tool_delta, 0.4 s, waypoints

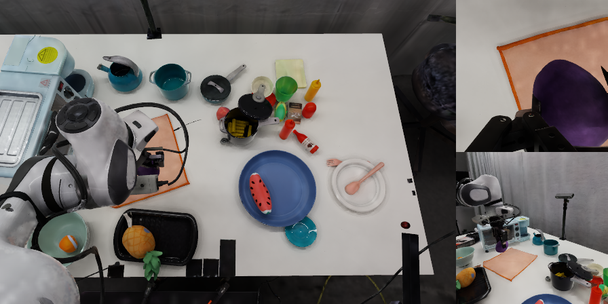R -229 711 193, 0 100 2, -100 0 -7, 58. Camera 882, 0 95 32, 100 0 0

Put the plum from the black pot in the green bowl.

R588659497499501479461
